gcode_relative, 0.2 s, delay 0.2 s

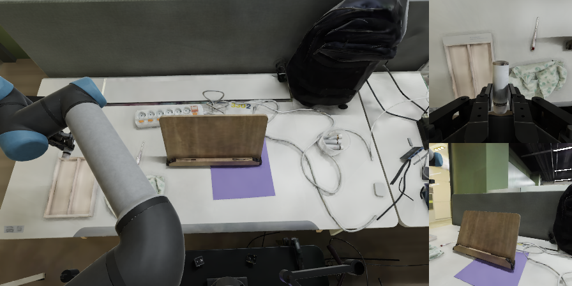R 478 499 311, -1 0 -100, -9 -100 0, 21. Camera 152 40 1021, 41 -2 -91, -4 -100 0

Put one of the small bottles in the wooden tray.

G91 G1 X0.5 Y-0.8 Z-0.2 A-0.1 B0.0 C-0.2 S0.0
